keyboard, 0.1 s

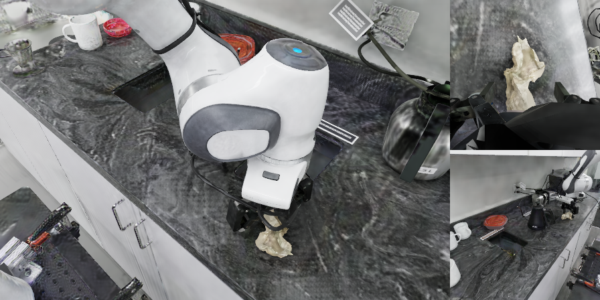R 74 534 332, -1 100 -1, -90 -1 -43, 88. Camera 557, 0 72 70, 100 0 0

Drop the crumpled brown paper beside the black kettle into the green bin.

> x1
